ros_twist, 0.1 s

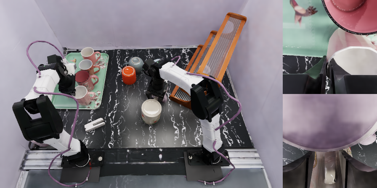R 298 -54 68, 1 -2 -100, -38 -93 1, 45. L 323 388 104, 32 2 -95, 3 -100 -1, 5. Camera -126 17 852, 51 0 -86, -1 -100 -1

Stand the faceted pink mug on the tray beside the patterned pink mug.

right_twist: {linear: {x: -0.021, y: -0.012, z: -0.044}, angular: {x: -0.06, y: 0.07, z: 0.01}}
right_gripper: {position: 0.044}
left_twist: {linear: {x: 0.003, y: 0.003, z: 0.002}, angular: {x: 0.00, y: 0.00, z: 0.00}}
left_gripper: {position: 0.000}
